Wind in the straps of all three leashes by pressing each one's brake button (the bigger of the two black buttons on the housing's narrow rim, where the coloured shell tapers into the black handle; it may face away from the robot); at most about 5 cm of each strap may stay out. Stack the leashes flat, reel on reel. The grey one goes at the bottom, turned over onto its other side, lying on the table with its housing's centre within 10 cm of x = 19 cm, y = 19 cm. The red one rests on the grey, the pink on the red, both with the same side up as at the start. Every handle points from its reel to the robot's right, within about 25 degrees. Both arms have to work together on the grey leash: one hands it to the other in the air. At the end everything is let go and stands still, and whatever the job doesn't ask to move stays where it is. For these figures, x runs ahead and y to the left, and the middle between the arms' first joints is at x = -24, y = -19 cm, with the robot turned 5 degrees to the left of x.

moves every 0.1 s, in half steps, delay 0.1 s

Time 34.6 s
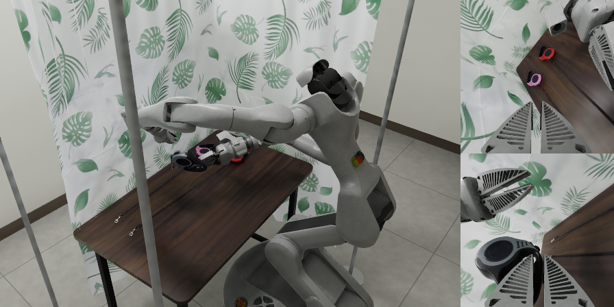C534 R456777626410525465508589544018e607764627 L440759659525571566528560425015e465659553

R468524476539498499490 L499518533487470482494
R468526476539496499490 L498514531487472482500e501498509
R468526476539496499490 L498516531486472481500e499502513
R466528478540498498490 L500520530488470479500
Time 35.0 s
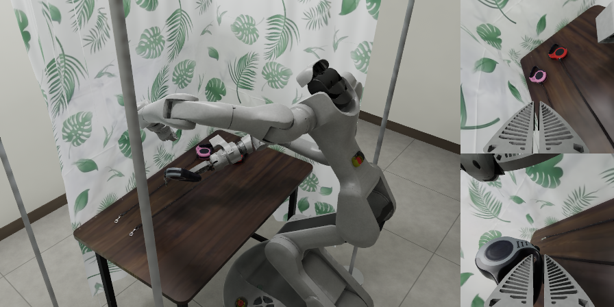C534 R450784619412536470507574567018e605764628 L439762666521574564551548428007e466658556

R466530478540498498490 L501522529486470481492
R466528478539498499490 L501518532486470481492
R466524480539498499490 L502512520492484489500
R468520479538498497490 L502508506
